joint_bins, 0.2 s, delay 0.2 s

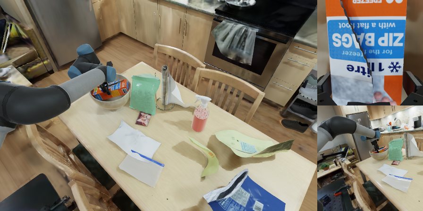R joints -152 -26 48 -118 -105 70, 732 470 112, 20 -18 -96, -68 -73 0, 85. Camera 298 -327 917, 49 45 -75, 67 -74 0

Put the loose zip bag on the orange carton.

130 118 127 141 128 131 242
